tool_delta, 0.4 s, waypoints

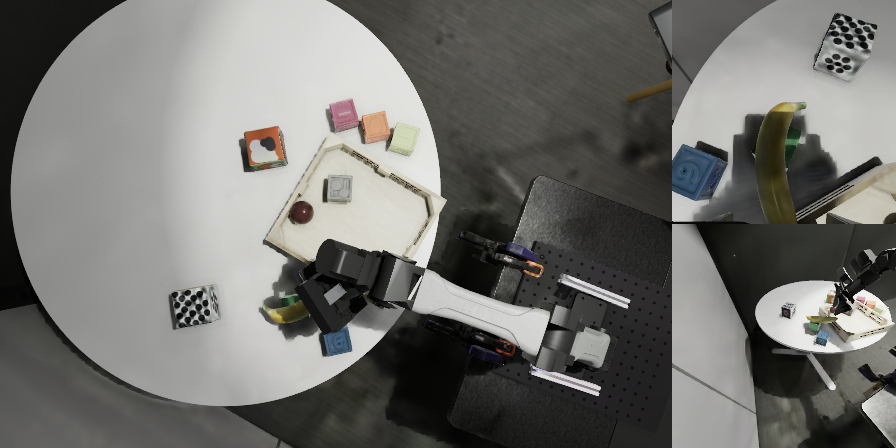R -24 938 -80, -59 72 -35, -54 -3 84, 74. Camera 1073, -1 100 5, 100 1 0

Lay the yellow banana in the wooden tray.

R492494522505498500500
